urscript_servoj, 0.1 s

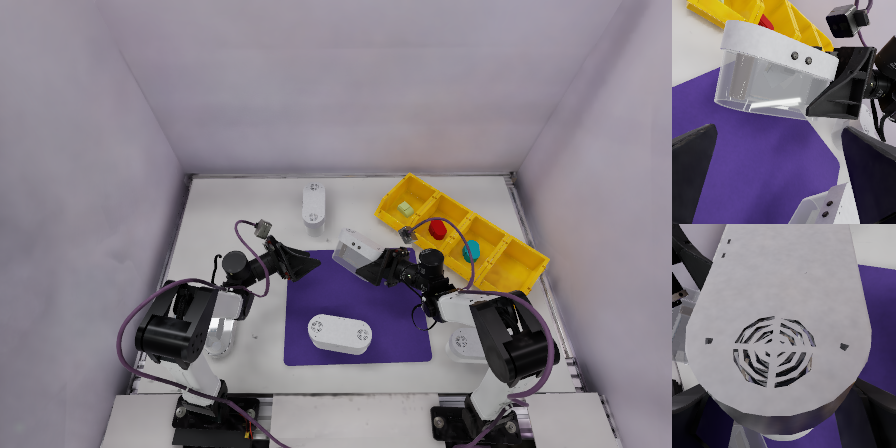R joints 20 102 39 45 -36 37, 355 -51 100, 52 81 -26, 46 -52 -72, 62. L joints -10 102 32 72 47 -47, 358 103 150, 55 -84 2, -59 -37 71, 93. Camera -83 6 989, 55 3 -84, 4 -100 -1
servoj([0.3428, 1.7886, 0.6790, 0.7895, -0.6244, 0.6425]) # right
rq_move(87) # right
servoj([-0.1681, 1.7881, 0.5550, 1.2647, 0.8255, -0.8175]) # left
rq_move(4) # left

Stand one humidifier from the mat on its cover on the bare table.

servoj([0.3949, 1.7709, 0.6855, 0.8988, -0.5098, 0.8849]) # right
rq_move(196) # right
servoj([-0.1983, 1.7260, 0.5262, 1.2156, 0.6433, -1.0433]) # left
rq_move(1) # left
